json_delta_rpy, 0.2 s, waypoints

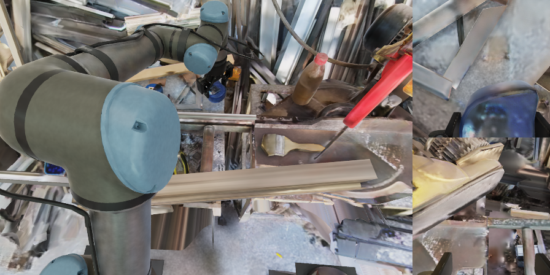R 382 -682 414, 47 1 -88, 3 -100 0, 87. L 633 30 69, 0 0 -100, 64 -77 0, 74. Camera 73 -5 752, 46 7 -88, 7 -100 -4

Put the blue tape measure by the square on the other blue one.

{"right": {"position": {"x": 0.0, "y": 0.0, "z": 0.1}}, "left": {"position": {"x": 14.5, "y": 62.2, "z": 9.0}, "grip": 0.38}}
